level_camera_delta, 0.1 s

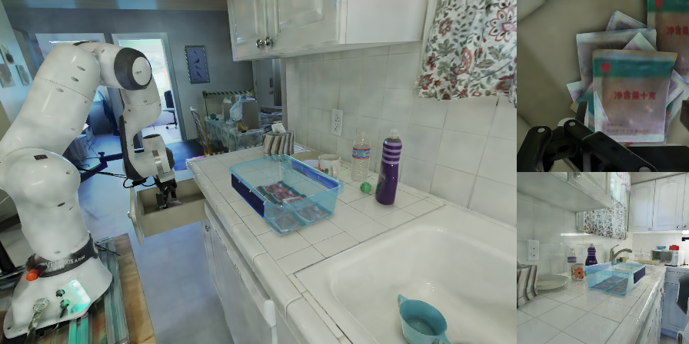R -456 564 1040, -3 99 14, 13 -13 98, 87. Camera 438, -3 38 92, 100 7 0

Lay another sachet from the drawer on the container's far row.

R500519501499500500501
